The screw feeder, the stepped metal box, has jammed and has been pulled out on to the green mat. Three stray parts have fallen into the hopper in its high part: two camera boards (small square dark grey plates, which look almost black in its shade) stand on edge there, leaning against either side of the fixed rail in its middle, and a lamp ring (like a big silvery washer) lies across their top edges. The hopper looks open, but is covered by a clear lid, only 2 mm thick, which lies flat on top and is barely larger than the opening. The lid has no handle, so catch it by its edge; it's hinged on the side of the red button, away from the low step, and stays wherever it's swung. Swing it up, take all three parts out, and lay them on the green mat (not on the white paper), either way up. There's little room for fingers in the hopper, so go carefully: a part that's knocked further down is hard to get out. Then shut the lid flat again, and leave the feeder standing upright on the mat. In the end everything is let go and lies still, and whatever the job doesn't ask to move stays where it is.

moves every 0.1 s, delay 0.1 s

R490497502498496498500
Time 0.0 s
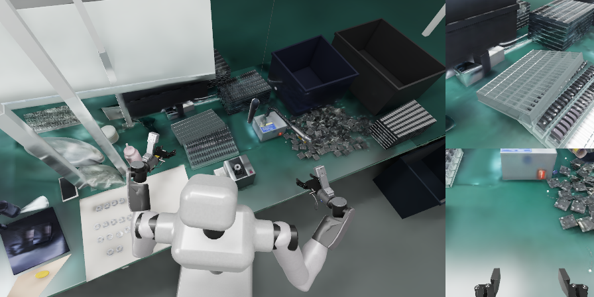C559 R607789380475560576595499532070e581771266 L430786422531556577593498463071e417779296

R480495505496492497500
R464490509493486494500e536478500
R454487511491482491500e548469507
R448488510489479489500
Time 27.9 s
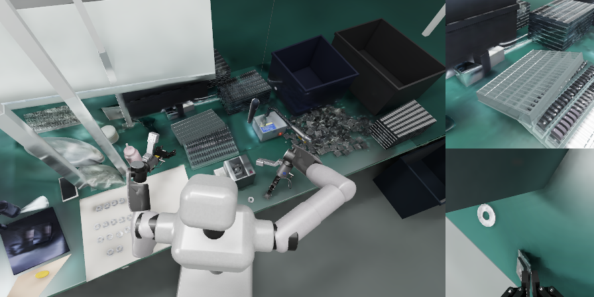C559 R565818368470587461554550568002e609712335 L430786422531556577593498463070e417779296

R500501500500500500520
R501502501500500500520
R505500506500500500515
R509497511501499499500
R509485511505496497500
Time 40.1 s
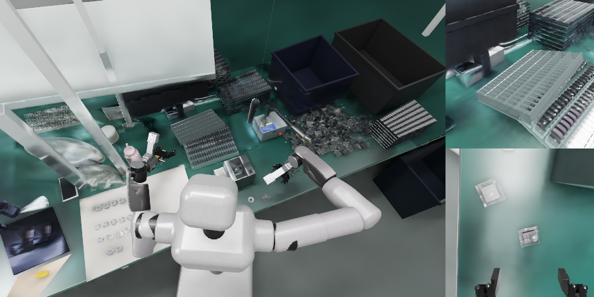C559 R577795385491599512452485587070e620706310 L430786422531556577593498463070e417779296

R501458503493508494500e495491514
R499467502494506496500
R500477501496504497500
R503481503499503497500
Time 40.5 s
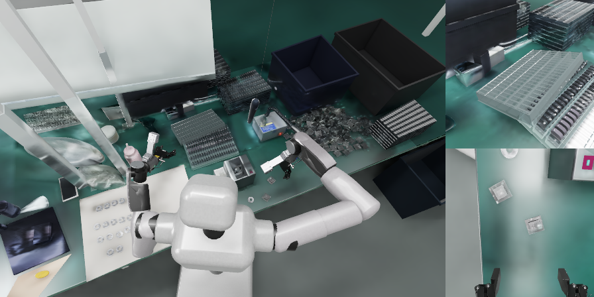C559 R577780384498600501461498592070e618701315 L430786422531556577593498463070e417779296

R502489502
R501495502
Re498495502
hold
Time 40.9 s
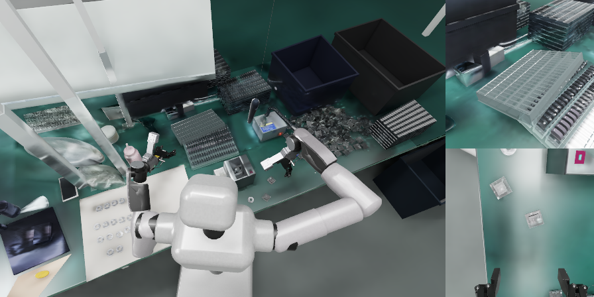C559 R577776385500600501463499593070e616696316 L430786422531556577593498463070e417779296

hold
hold
hold
hold
hold
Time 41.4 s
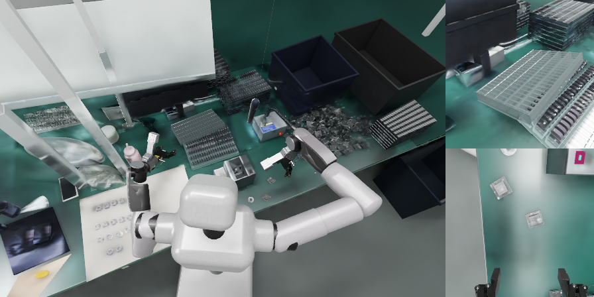C559 R577776385500600501463500593070e616695316 L430786422531556577593498463070e417779296

hold
hold
R490500504
R480500508
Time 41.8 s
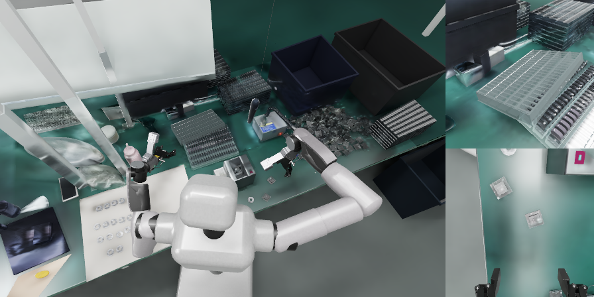C559 R577776385500600501463499593070e615694318 L430786422531556577593498463070e417779296

R464500513
R453500516e473480538
R449500518e467479541
R452499519
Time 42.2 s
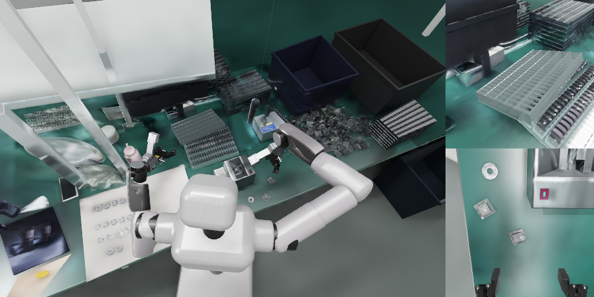C559 R561776391499600501464499593070e608689329 L430786422531556577593498463070e417779296

R453499516
R455500512
R458500501e471489522
R460499491e475487515
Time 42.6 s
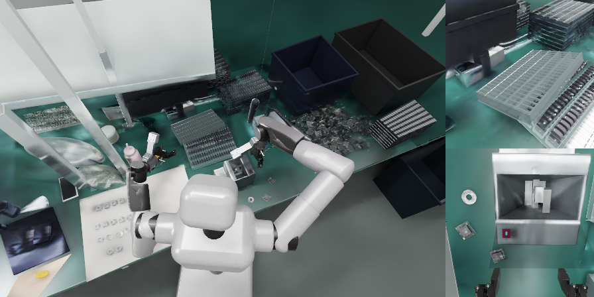C559 R542775397500600501464499593070e596685341 L430786422531556577593498463070e417779296

R465505486
R465512485
R471522485
R477527488
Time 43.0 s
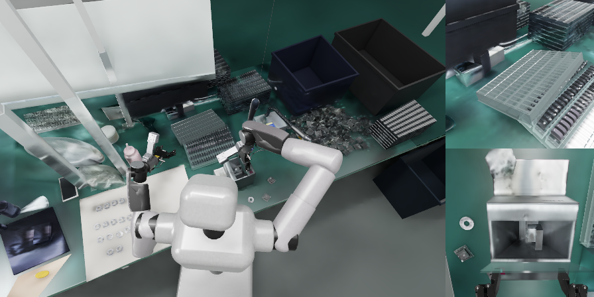C559 R528778393500600502464498593070e588683347 L430786422531556577593498463070e417779296

R487525491
R493520493
R497514496
R499511497
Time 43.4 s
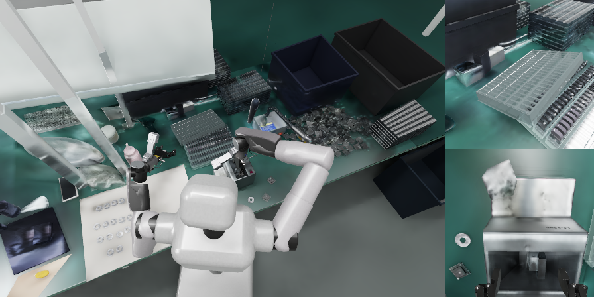C559 R522786390500600501463499593070e585687351 L430786422531556577593498463070e417779296

R500506499
R501503499
R501503499
R501503499e497498501
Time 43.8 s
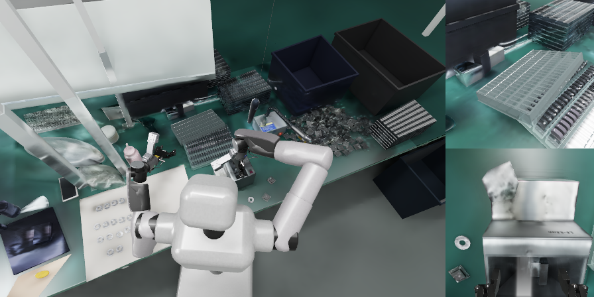C559 R522788390500600501463499593070e584688352 L430786422531556577593498463070e417779296

R501502499e497498501
R501502499
R501503499
R501503499
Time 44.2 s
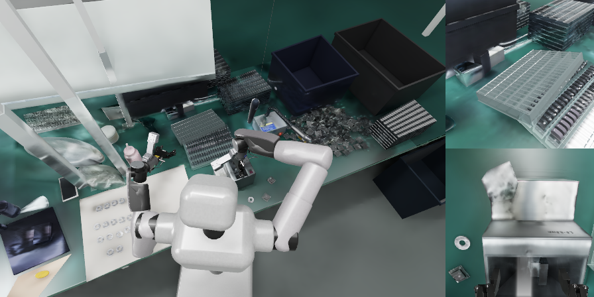C559 R522788390500600501463499593071e584687351 L430786422531556577593498463070e417779296

R505494499
R508485500
R511476501
R511473502
R508478502
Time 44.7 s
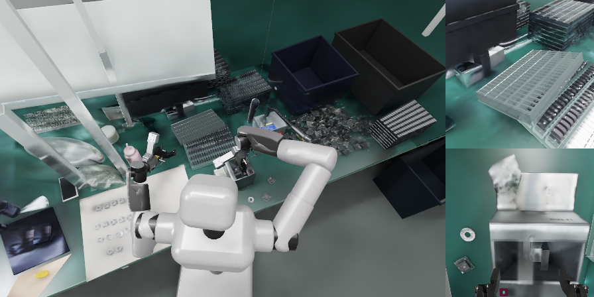C559 R526782390500600500463500593071e586684349 L430786422531556577593498463070e417779296

R506484501
R503493499
R501498499e497494499
Re496495500
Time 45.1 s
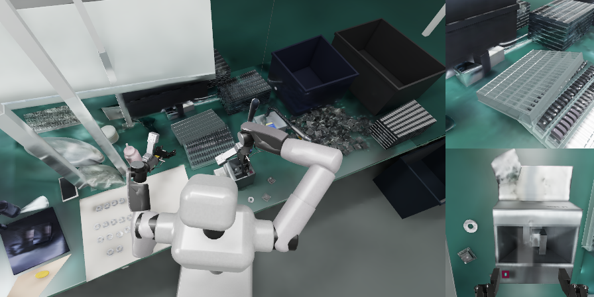C559 R527776391500600501463499593071e588681346 L430786422531556577593498463070e417779296

hold
hold
hold
hold
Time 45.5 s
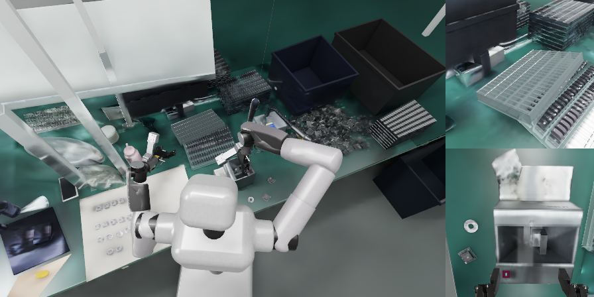C559 R528776391500600501463499593071e587680346 L430786422531556577593498463070e417779296

hold
hold
hold
hold
